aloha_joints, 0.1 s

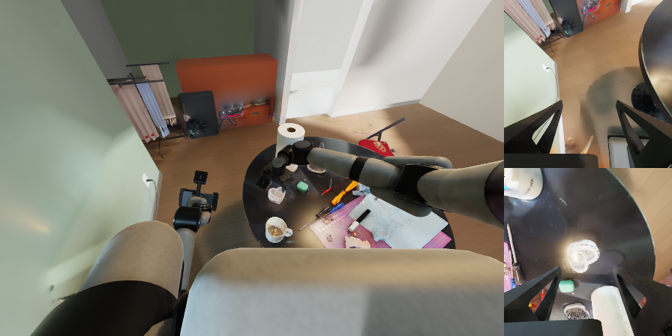R joints -41 22 -58 -82 -44 -3 -76, 518 -34 98, 1 1 -100, 66 75 1, 85. L joints 34 21 6 -140 -1 53 -1, 457 269 105, 76 14 -64, 0 -98 -21, 89. Torso joints 690. Base. Camera 62 61 668, 70 1 -72, 1 -100 -1
[0.586, 0.362, 0.109, -2.450, -0.019, 0.933, -0.023, 0.99, -0.710, 0.389, -1.007, -1.423, -0.766, -0.051, -1.319, 0.94, 0.690, 0.000, 0.000, 0.000]

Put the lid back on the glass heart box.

[0.586, 0.362, 0.109, -2.450, -0.019, 0.933, -0.023, 0.99, -0.724, 0.404, -1.007, -1.448, -0.752, -0.042, -1.333, 0.95, 0.690, 0.000, 0.000, -0.001]
